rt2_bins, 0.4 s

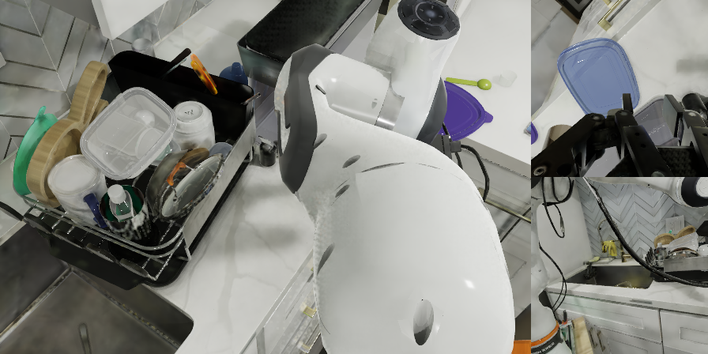R 630 -301 146, 31 -3 -95, 14 99 2, 34. Camera 159 1 765, 58 -19 -79, -31 -95 0

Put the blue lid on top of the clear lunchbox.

0 150 70 91 124 142 165 155
